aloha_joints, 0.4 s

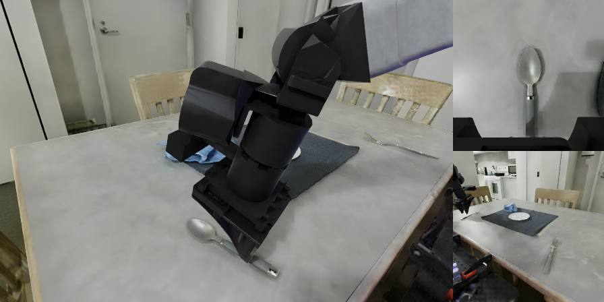R joints 45 135 112 -53 9 27, 344 330 43, 29 5 -96, 28 -96 3, 38. Camera 197 522 314, 66 -59 -47, -65 -76 5
[0.781, 2.352, 1.953, -0.923, 0.165, 0.475, 0.51]

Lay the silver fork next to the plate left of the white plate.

[0.757, 2.388, 1.936, -0.822, 0.155, 0.445, 0.51]
